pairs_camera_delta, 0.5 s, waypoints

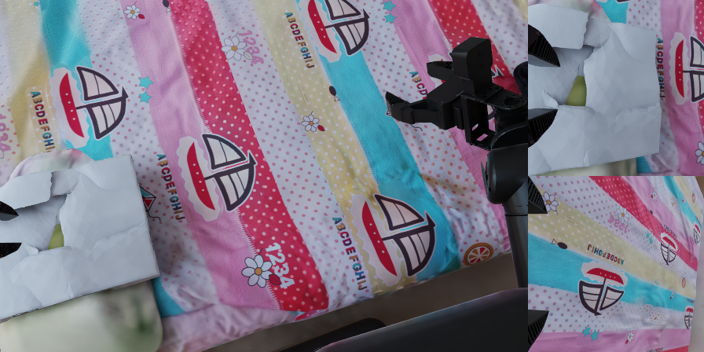R 256 -175 861, -48 -44 76, 81 -56 19, 94. L -418 91 768, 40 17 90, 28 92 -29, 46. Camera 929, 0 -31 -95

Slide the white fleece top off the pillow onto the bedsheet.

L: position x=-2 y=+15 z=+40 rotation rx=-0.2 ry=-0.1 rz=-0.2 grip=-1
